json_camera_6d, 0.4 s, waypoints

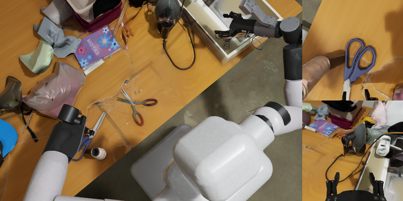R 277 -298 1090, -72 -25 65, 48 -86 20, 70. L -280 131 1191, -1 25 97, -93 -35 8, 44. Camera 1241, 0 -25 -97
{"right": {"position": [0.277, -0.298, 1.090], "rotation": [-0.510, -0.452, -0.732, 0.477, -0.857, 0.197], "gripper": 0.070}, "left": {"position": [-0.280, 0.131, 1.191], "rotation": [-0.355, 0.904, -0.239, -0.935, -0.345, 0.082], "gripper": 0.044}}

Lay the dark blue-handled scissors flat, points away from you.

{"right": {"position": [0.277, -0.298, 1.090], "rotation": [-0.510, -0.452, -0.732, 0.477, -0.857, 0.197], "gripper": 0.070}, "left": {"position": [-0.257, 0.118, 1.199], "rotation": [-0.444, 0.867, -0.225, -0.896, -0.431, 0.108], "gripper": 0.043}}
